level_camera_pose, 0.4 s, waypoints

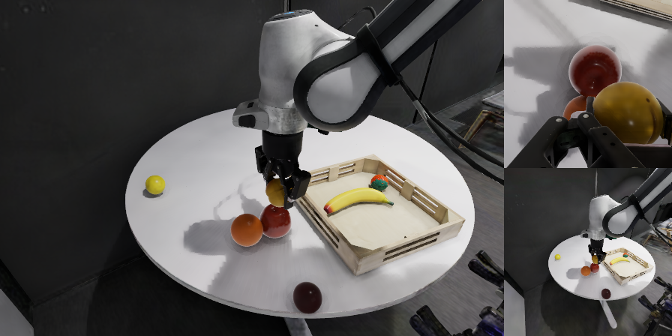R 44 407 490, -2 100 0, 57 1 -82, 56. Camera 531, -2 56 83, 100 3 0
R511602372498600500557501418056

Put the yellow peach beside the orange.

R486602367500600499557499418017
